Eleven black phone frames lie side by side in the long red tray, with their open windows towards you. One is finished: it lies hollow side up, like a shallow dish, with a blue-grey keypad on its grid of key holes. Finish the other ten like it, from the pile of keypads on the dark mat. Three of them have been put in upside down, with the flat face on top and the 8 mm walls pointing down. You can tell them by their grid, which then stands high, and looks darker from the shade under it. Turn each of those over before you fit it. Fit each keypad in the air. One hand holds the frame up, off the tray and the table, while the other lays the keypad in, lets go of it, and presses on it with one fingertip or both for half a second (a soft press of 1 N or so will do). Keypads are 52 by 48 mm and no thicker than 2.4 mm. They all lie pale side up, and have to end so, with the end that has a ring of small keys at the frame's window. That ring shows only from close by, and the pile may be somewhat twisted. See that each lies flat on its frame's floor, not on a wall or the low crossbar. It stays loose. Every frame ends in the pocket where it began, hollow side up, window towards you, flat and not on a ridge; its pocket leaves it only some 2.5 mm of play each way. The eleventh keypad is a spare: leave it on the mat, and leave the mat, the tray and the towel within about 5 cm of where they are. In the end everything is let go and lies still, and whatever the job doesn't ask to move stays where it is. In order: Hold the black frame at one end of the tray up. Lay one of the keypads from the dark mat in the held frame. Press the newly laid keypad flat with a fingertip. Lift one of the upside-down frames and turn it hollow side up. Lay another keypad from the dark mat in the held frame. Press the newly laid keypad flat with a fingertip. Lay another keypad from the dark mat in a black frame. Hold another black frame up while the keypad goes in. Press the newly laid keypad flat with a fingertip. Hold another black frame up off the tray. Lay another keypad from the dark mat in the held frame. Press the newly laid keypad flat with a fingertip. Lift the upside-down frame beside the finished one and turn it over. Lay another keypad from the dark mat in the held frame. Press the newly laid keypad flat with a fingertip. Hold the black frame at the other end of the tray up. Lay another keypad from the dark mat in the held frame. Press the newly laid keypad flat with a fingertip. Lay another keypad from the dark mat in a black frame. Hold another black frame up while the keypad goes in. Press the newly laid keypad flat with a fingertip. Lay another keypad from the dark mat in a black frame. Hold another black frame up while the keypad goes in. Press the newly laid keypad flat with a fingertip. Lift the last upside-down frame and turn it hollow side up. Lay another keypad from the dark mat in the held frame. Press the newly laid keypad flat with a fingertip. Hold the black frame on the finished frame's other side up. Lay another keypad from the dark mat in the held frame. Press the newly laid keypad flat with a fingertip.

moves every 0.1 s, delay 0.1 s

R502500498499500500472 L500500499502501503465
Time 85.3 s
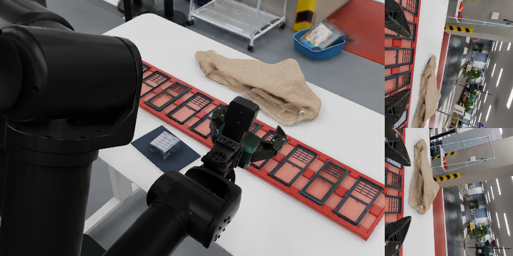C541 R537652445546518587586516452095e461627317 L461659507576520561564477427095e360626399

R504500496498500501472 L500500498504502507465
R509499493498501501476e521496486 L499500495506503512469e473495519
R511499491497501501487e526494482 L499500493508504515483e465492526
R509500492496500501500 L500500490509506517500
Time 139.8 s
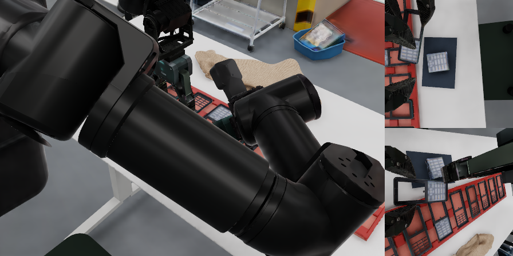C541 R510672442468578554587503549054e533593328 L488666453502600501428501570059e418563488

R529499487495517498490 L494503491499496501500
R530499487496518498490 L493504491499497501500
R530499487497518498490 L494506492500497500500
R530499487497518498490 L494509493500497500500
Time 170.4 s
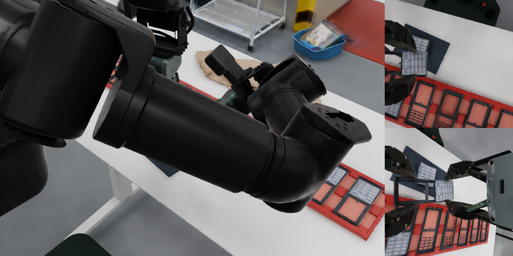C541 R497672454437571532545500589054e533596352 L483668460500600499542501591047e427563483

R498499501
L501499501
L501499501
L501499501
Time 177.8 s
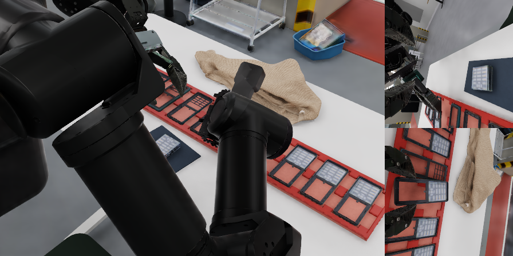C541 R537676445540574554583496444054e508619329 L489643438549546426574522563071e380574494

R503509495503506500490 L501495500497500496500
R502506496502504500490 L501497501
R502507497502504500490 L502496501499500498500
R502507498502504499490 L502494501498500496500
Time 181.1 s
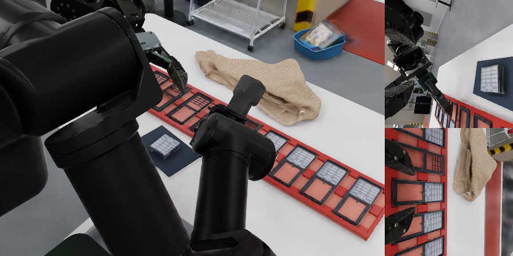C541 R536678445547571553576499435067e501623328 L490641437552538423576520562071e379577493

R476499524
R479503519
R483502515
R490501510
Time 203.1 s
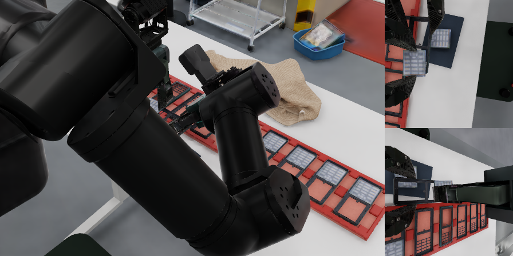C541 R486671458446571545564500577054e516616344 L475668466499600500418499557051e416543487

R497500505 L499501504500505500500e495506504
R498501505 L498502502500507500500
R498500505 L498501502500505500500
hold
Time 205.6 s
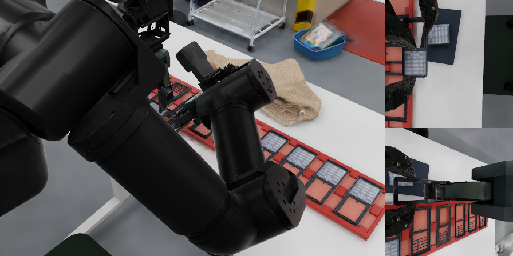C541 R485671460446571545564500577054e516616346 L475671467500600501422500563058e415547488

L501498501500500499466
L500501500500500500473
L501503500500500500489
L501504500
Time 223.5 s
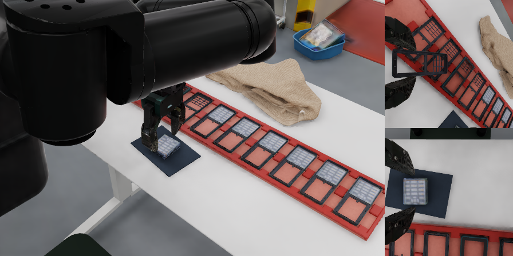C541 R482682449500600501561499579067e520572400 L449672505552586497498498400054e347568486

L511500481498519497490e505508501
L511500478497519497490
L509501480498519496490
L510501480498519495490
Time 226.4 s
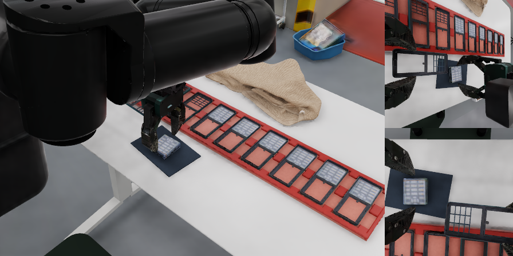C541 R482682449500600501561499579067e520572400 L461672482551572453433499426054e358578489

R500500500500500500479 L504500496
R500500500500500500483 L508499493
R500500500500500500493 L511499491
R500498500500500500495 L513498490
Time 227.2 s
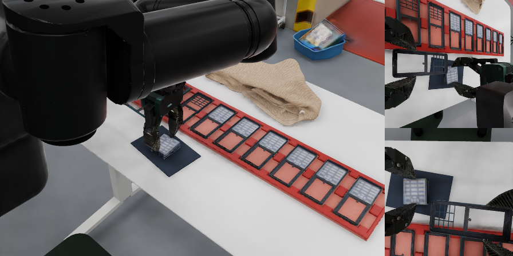C541 R482680448500600501560499580052e522569398 L466672476551572453433499426054e361579489

R510480496506487504500 L513498491
R517480494508484503500 L513498491
R517482492509484502500 L513498491
R516485491509484502500 L513497491
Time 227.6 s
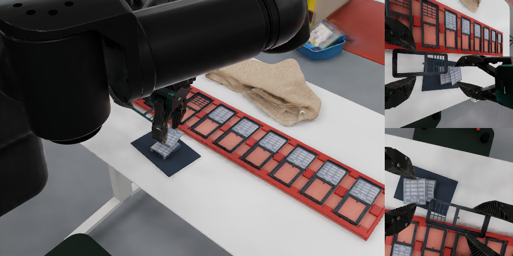C541 R487672447493599512542492590052e530561389 L471672473551572453433499426054e364579490

R514487491509483502500 L513498491
R515489492509484500500 L513498491
R515491492509484500500 L512498491
R513494493507484499500 L512498491
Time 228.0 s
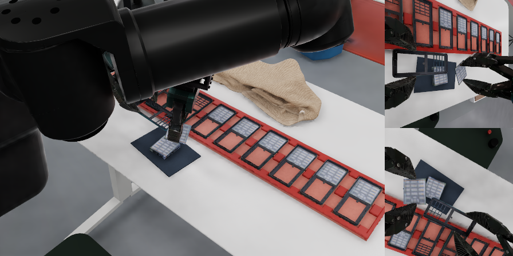C541 R491668445486596523519479596052e537553378 L475672469551572453433499426054e367580490

R514496493504485496500 L513498491
R511497495499484494500 L513497491e506507499
R511498497496483492500 L513497492e505507499
R511499501496483491500 L512499489
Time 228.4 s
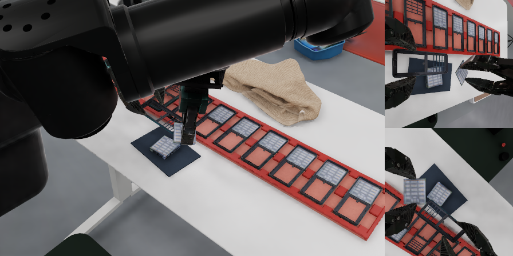C541 R495667443488597520494479598052e537547376 L479672466551572453433499426054e369582490

R510499501495483492500 L511500489
R509499501495483493500 L511499490
R509499503495484493500e492494513 L511499490
R507499504494483494500 L512499490
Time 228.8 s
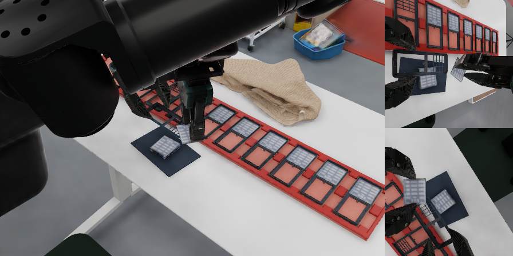C541 R498667442495599510468489594052e533543382 L483672463551572453433499426054e372584490

R504499506494483495500 L512499490
R505499507495483496500 L512499490
R504499506497484497500 L511499491
R505499505498490498500 L508499494
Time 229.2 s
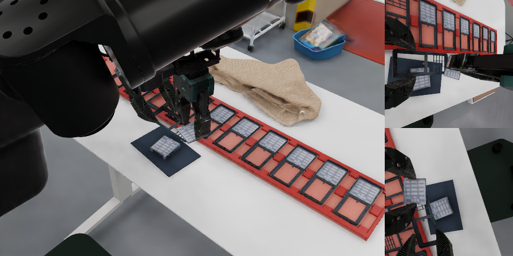C541 R499667444498600502445498583052e530542387 L487672459551572453433499426054e376585490

R503499504499492499500 L507499495
R502499505500490499500e502506500 L507499495
R501500504500489499500e502508499 L507499494
R499500504500492500500 L506499496
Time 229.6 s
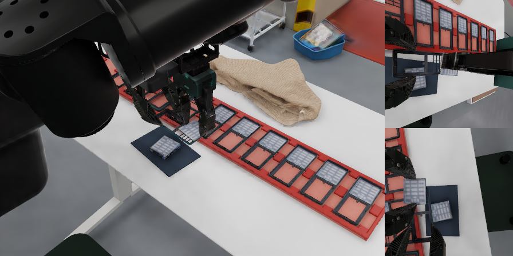C541 R500667445500600500433500574052e529543389 L489672457551572453433499426054e378585490

R500499505500493500500 L506499496
R500499505501492500500 L507499496
R500499504501495501500 L505499497
Re503504498 L503499499
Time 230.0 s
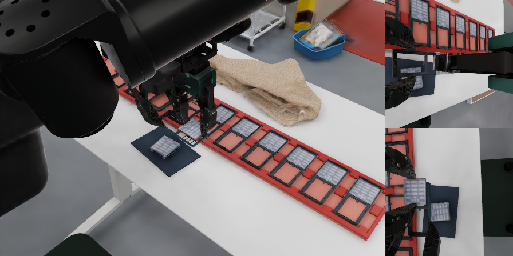C541 R500667446499600500426499567052e529544390 L490672456551572453433499426054e379586490

Re503504498
hold
L502499500
hold
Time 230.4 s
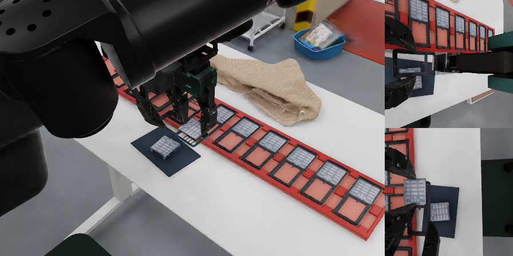C541 R500667446499600500426499567052e529545389 L491672455551572453433499426054e379586490

hold
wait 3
R499503501
R499505501
R498509502501501500500
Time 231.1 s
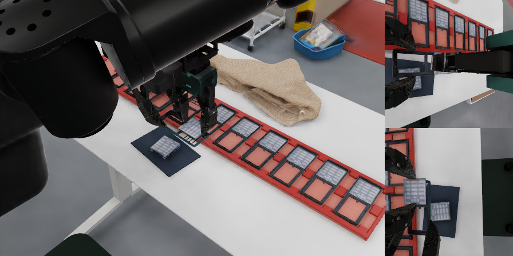C541 R500667447499600501426499568052e529546390 L491672456551572453433499426054e379586490

R498510502
R498508499e503512498
R499506499e504512497
R499505501
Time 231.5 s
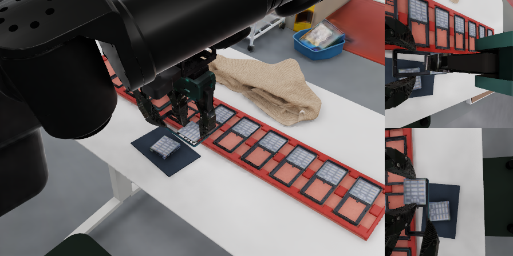C541 R499670447499600501427498568052e529548390 L491672456551572453433499426054e379586490

R499503501
hold
hold
hold
R499500500500500499514
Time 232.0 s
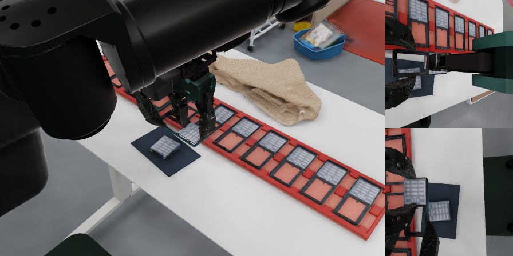C541 R499671447499600501427498568052e530550389 L491672456551572453433499426054e379586490

R500500500500500500507
R499498499500499500505
R501497500
R501497500500500500465e504504495
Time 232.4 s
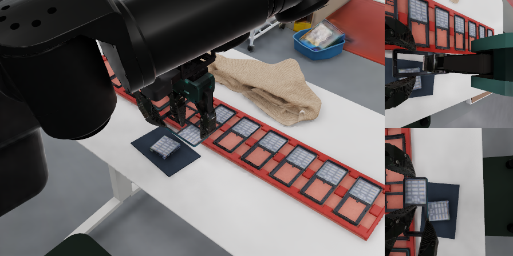C541 R499671447499600501427498568059e530550389 L491672456551572453433499426054e379586490

R501497500500500500465e504505495
R500501500500501500473
R500503500500500500489
R500504499
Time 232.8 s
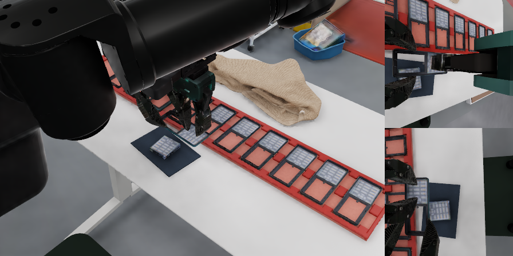C541 R499670447499600502427498568025e531551388 L491672456551572453433499426054e379586490

R500504499
R500503499
R500502499
hold
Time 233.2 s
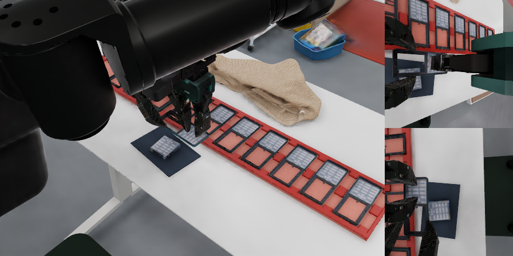C541 R499671447499600502427498568025e531551388 L491672456551572453433499426054e379586490

R500501499
R500501499
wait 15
R500496499
R500492499
R499486500 L498500503500498500490
R498481503 L496502505500497501490
R494485506502499500536 L486504516501491505490
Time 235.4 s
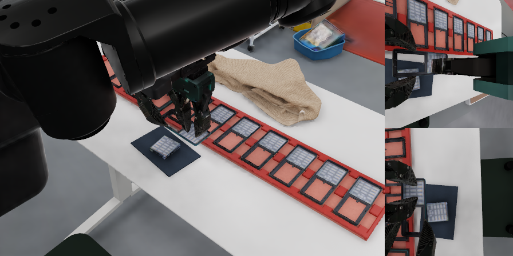C541 R499668446500600500427500568025e531550388 L491671456553571454434500425054e378585491

R490491506502498500536 L479504526502486509490
R487495504501498500528 L476502531503484509490
R486495505501498500511 L478499531503484507490
R490496505e500505501 L483501520502490505490
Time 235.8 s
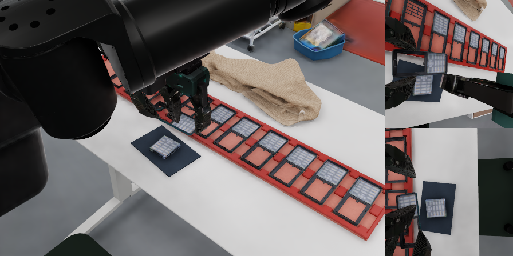C541 R495666446500600500425500567059e530549388 L483672468553578468453496412054e372582491

R490497505501498501500e501507500 L484501520502489505490
R489499505501498501500 L480501525502485506490
R492498505 L483502521502489504490
R492500505501498500500 L484501520502488503490e485501496
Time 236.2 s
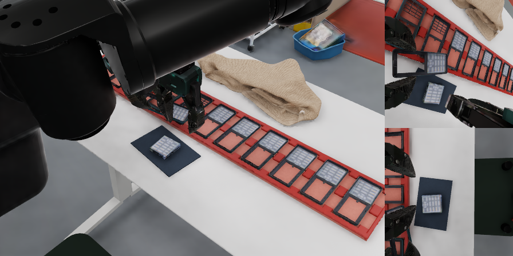C541 R492667446499600500424500565059e530551390 L477672477553582479468496405054e366580490

R490502505 L479503525502484504490
R492501505 L481504519501488504490
R493503505501499500500e501509500 L481503518501489503490
R492505505501498500500e500512501 L478502524501485503490
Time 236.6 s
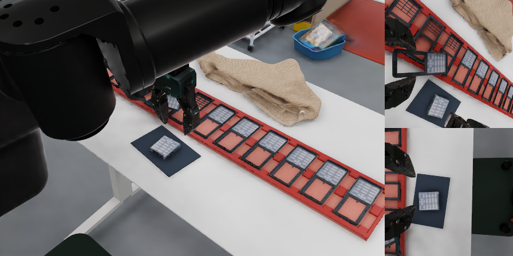C541 R489668446500600500423500563059e529552391 L471671485553584491486498401054e361579489

R493504504 L480504520501488503490
R495503505 L482504518501488501490
R494505506 L478504524502484501490
R494504505502499500500 L480504520501488502490
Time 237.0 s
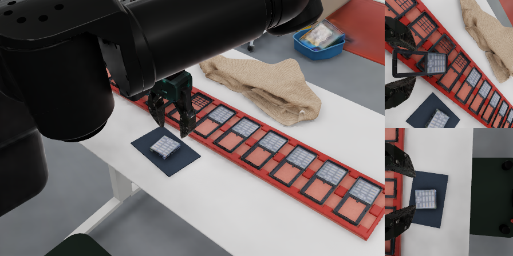C541 R486672447500600499422500563059e529556392 L464672496552585505508501400054e356578488

R495505504 L483504517501489501490
R495507504501498500500e500513499 L479504525502484500490
R495505503e501514498 L480506518501488500490
R495504505 L481506518501489499490
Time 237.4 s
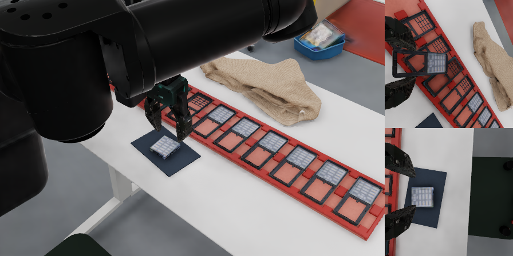C541 R485675446500600499421501561059e528559393 L458672504552584515525502403054e351576486

R496506506 L478506524502485498490
R497505505 L479507519501488500490
R496505504 L480509517501488499490
R496507505501499500500 L478508524502485497490
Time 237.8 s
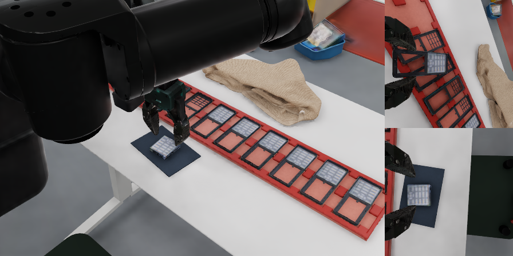C541 R484678447500600500421500561059e527563393 L453672513552581527542504409054e346575483

R496505504e500512498 L478510518501488499490
R498504503e502513496 L479511517501488498490
R497504505 L478510522502486496490
R498502505 L476512518501489498490
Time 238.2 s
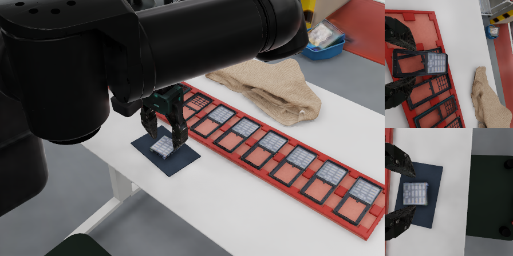C541 R483681446500600499420501561059e527567393 L445674523550577540559503420054e343575482

R499501505 L481512514501491498490
R499501505 L484510514501491497490
R500501505e502508496 L482511512501492498490
R500500504e502509495 L484509510501493499490
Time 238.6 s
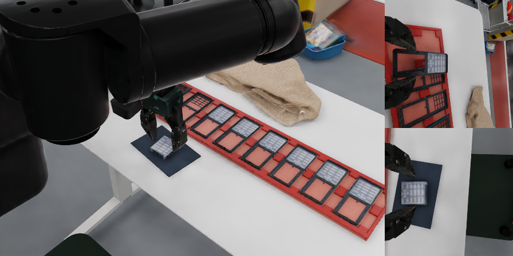C541 R482682447501600499420501560059e527568393 L440676529549573548569501428054e341576480

R499499504 L487508507500495499490
R500498505 L489508505500496499490e496506496
R500498505 L490508505500497500490e497506496
R500498505 L491508504500497500490
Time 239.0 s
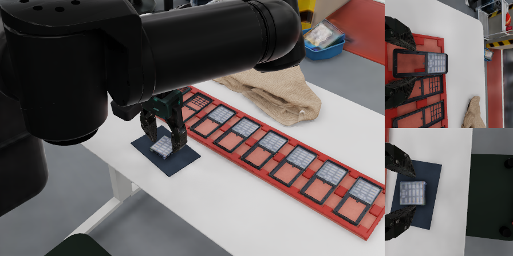C541 R482683446500600499420501561059e527571392 L437677533547572551573501432054e340577479

R500498505 L493507504500497499490
R500498505e502506496 L493507503500497499490
R500499504e502507495 L493507502
L495507499
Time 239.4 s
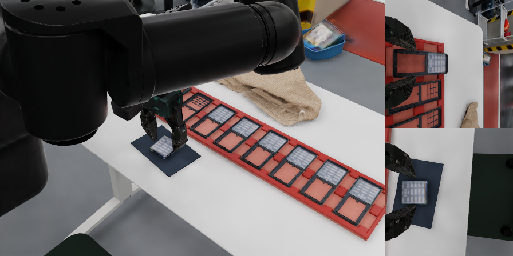C541 R482683447500600500420500560059e527571391 L435678535547570554576499435054e340578479

L497505498
L497505497
L497504497
L497504497
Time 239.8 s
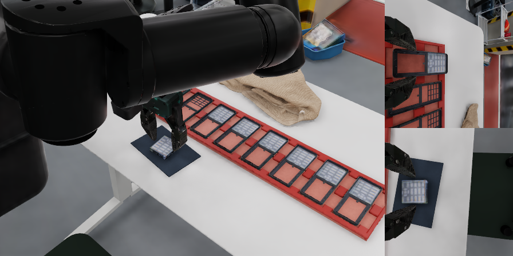C541 R482682448500600501420500561059e527572391 L435679535547570554576499435054e340578479

L498503498
L498502499
hold
hold
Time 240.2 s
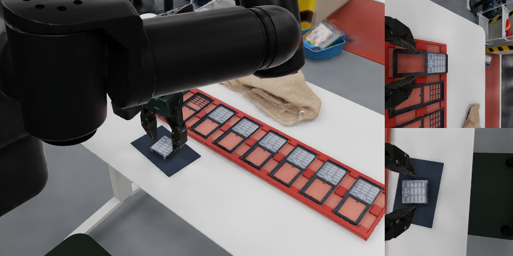C541 R482683448500600501420500561059e527572391 L434679534546571553576499435054e340578478

hold
R500500500500500500483 L499503500
R500500500500500500483 L499505500
R500500500500500500486 L500508499
R500500500500500500494 L501510499500499500490
